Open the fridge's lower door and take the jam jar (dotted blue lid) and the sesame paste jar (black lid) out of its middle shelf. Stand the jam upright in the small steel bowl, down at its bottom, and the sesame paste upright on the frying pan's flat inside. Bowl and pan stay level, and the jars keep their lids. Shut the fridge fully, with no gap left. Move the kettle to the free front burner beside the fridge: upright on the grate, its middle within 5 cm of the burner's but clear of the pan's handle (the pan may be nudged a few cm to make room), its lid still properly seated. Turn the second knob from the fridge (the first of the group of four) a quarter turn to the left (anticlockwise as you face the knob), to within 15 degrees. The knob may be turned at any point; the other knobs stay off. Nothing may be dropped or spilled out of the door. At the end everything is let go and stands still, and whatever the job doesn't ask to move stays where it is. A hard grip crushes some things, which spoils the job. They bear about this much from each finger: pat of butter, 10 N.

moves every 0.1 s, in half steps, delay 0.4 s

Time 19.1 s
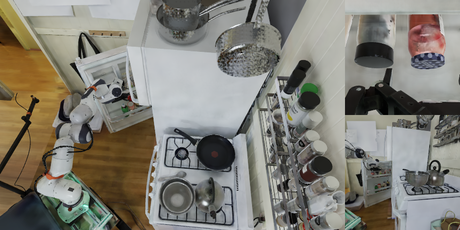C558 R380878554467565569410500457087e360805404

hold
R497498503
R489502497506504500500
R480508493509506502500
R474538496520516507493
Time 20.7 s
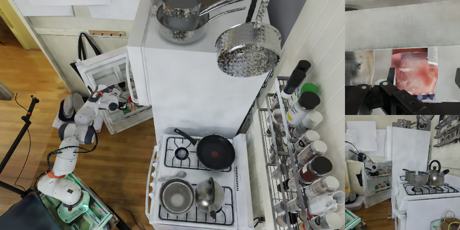C558 R372894555471548583405498468080e363811406

R526518514501508498460
R521522511501508498460
R519522512501506498460
R519522512501506498460
R519522512501506498460
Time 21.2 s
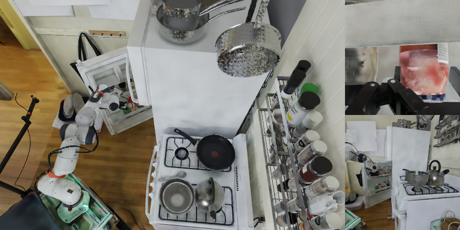C558 R374893557472547584405499469064e363813406

R519522510501506498490
R516522506500506498490
R511522503
R508522498
R505518495
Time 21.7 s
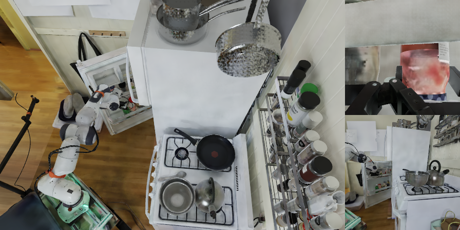C558 R375893558473547584405499470063e363814407

R504514493
R502508493
R502500493
R502500493
R502500491
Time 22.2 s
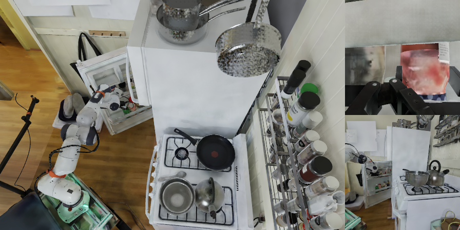C558 R376893560474545585404499472063e363816407

R502500491
R502500491
R502500491
R502500491
R502502491
R504502491
R502502491
R502502491
R502502491
R500502492
R500502492
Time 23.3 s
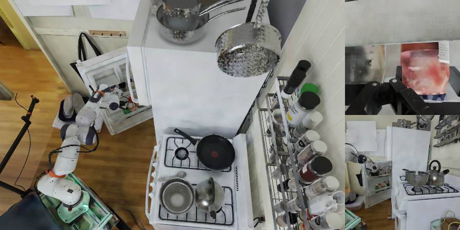C558 R376893560475546585404500473063e363816407

R499502494
R497502497
R498502499
R496502499
R496502499
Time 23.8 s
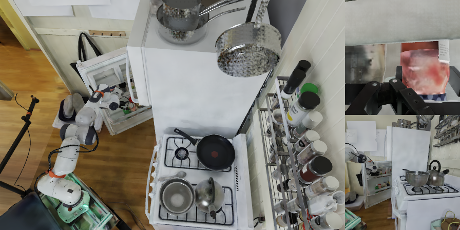C558 R377893559476547585404500473063e362815407

R496502499
R496502501
R496502501
R496502501
R496502501
R493506506500500502514
R492510510500500502514
R490518517500498502514
R488518526502500501508
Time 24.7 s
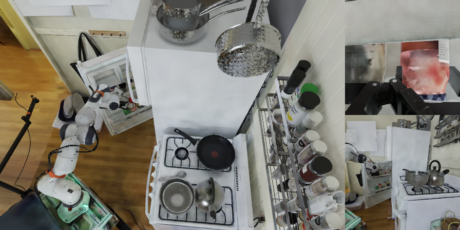C558 R377893558476547585404500473063e362815407

R491498531
R495478536509502502500
R499468535509502502485
R500464535509502502485
R500466533509502502460
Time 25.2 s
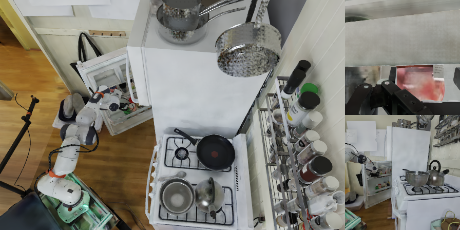C558 R376899557475550583404500471077e362816408

R498468533509502502460
R498468533509502502460
R498468532509502502460
R500468531509502502490
R502468526507502502490
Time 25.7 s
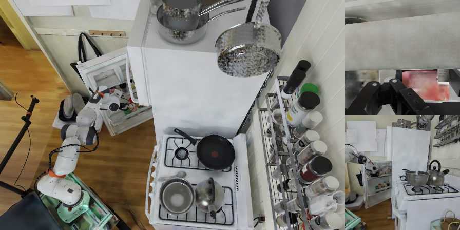C558 R376900557475550583404500471063e362818408

R505468521507502502490
R508468516506502500490
R507470513
R506468507
R503472503
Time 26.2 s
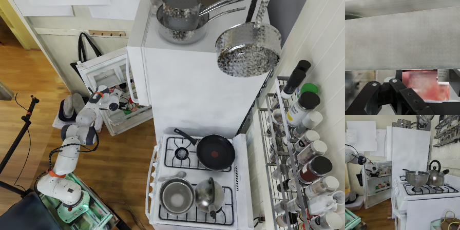C558 R375900560475549583404500472063e361820409

R500474498
R497472497
R495476495
R494478493
R494482491
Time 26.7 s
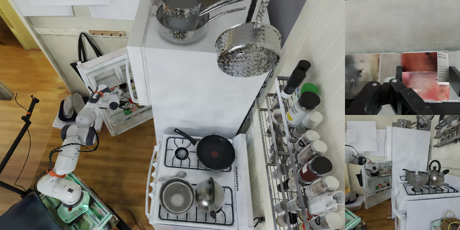C558 R376896562476547585404501473063e361821409

R494484491
R494486491
R494486491
R493488489
R493492489
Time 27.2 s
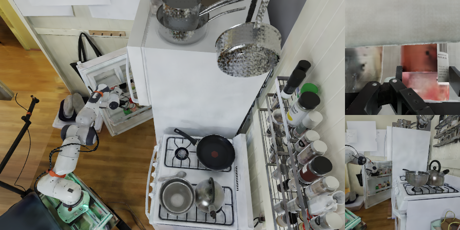C558 R377895562476547585404501473063e361821409

R493498489
R496502491
R498506492
R501506496
R502504500
R504500501
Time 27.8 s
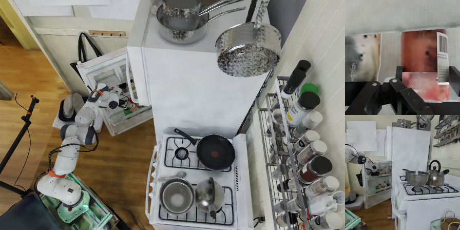C558 R376892562476547585404501473063e361819408

R505498503
R505498503
R505498503
R503498503
R503498503
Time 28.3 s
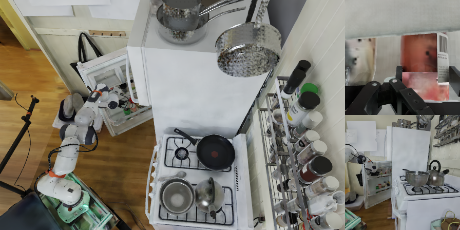C558 R375893561476548585404500472063e361818408

R501498504
R499498504
R499498504
R499498504
R497502503500498502490
R494508501500496502490
R487518497500490502490
R482530492500484502490
R474536488500478500490
R471542483500474500490
R473538482500476498490
R477532483500478498490
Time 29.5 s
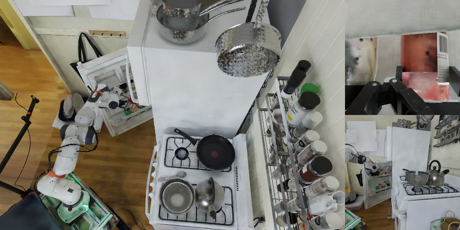C558 R376893561475547585404500472063e361818408

R484524485500484498490
R489520488500488498490
R492518492500492498519
R492516492500492498519
R492516492500494498519
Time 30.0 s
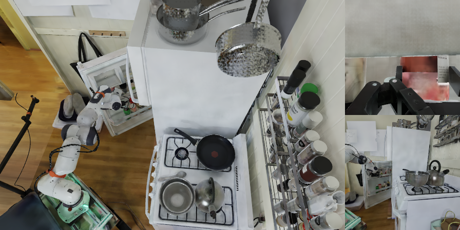C558 R372897559466547582408499462063e363819408

R494520491500494498512
R497530488
R499532486
R500528490
R499520494
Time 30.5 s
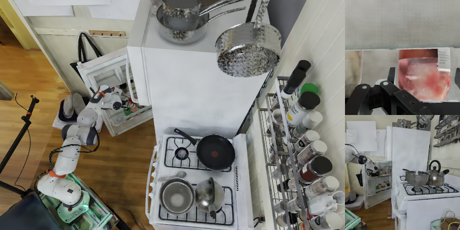C558 R371895560464545581409499460081e363818408

R500510498
hold
hold
R497498503
R500488506
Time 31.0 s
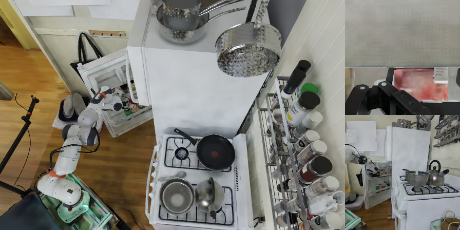C558 R371899558463547580409500458082e364819408

R503476512
R505470513
R506466515
R505472511
R504478507
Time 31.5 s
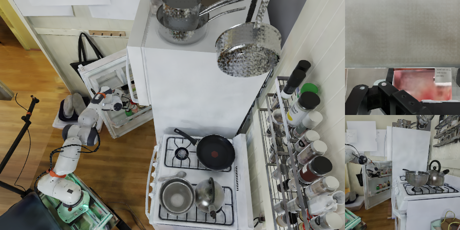C558 R371899558462547580409500458082e364819408

R503486505
R503488503
R503488503
R503488503
R503490503
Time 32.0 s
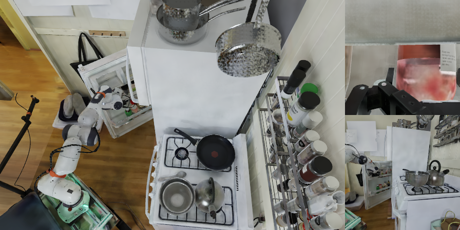C558 R371897559462546580410501457082e364819408

R500492502
hold
hold
hold
hold
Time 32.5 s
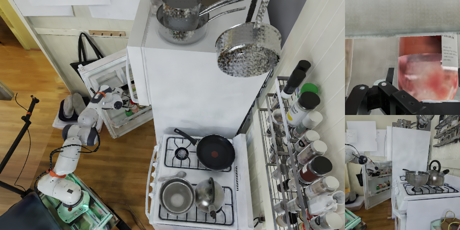C558 R372895560462546580409500458082e364819408

hold
hold
hold
hold
R505502488
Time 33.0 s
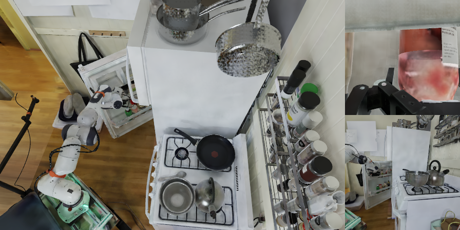C558 R372895560463547580409499458082e364818408

R509504479
R509504479
R510504481
R511500485502500500479
R509496487502500500479
R508496490502500500460
R504496491502500500460
R502496493504500499460
R501496496502500500460
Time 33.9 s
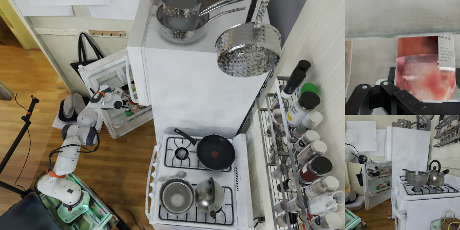C558 R372896558463548580409499458073e364817407

R500498498502500500460
hold
hold
R499498502
hold
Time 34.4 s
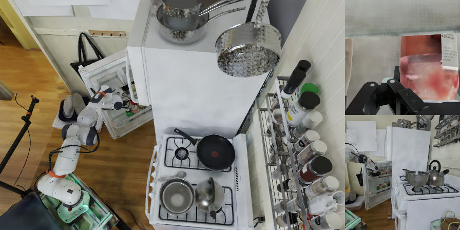C558 R373896557463548580409500458067e364816407

R500494502
R501490504
R501482504
R501476504
R501476504
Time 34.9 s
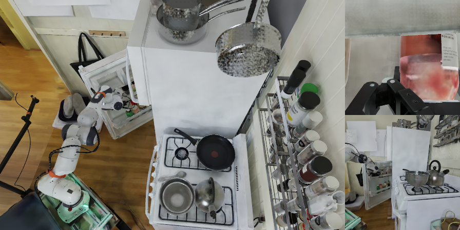C558 R373896557463547580409500458067e365815407

R503476503
R503476503
R503476505
R503476505
R504476507
R504478507
R503482505
R503488503
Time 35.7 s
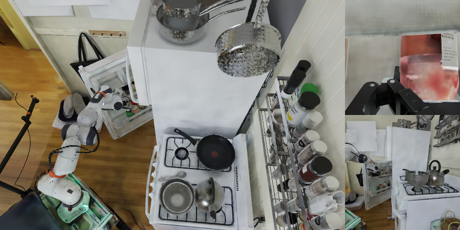C558 R372896556462548580409499458067e365815406

R500494502
hold
hold
R500504500
R500504500
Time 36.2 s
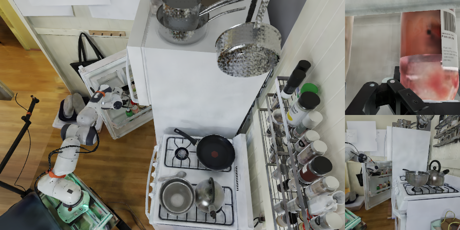C558 R373892557463547580409501458067e365814406

R500504500
R500504500
hold
hold
hold
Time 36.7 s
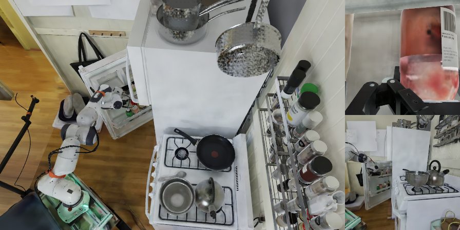C558 R373892557463547580409500458067e365814406

hold
R498504500502496501490
R498508500502492501490
R492510502505488503490
R487514505507484502490
R474510521507490502490
R462506538507494502490
R450500556509500502490
R436500567507504502490
R434494572514508507490
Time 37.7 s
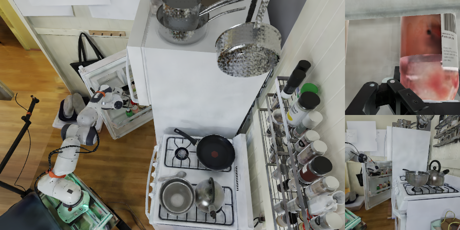C558 R372894556460547579411499455067e364814406

R434488574523510511490
R450482564533512516490
R473476556540514519490
R490474544544512520490
R500474535546512519490
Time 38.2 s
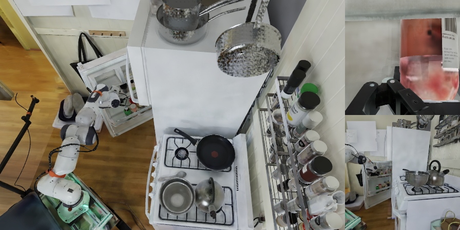C558 R363894562460545580411500455067e361820409

R508472531548512517490
R513468528548512517490
R517466527549514516490
R519464526550514518490
R518466524550514518490
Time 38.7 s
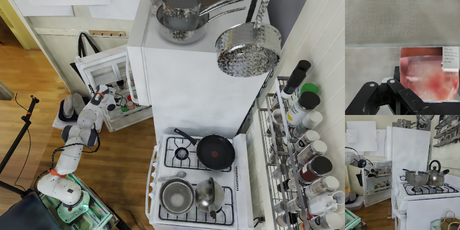C558 R354891569461526588408498460067e361828410

R520468522550514518490
R521470519549516516490
R523470519549516516490
R525470516543516514490
R526474514536516512490
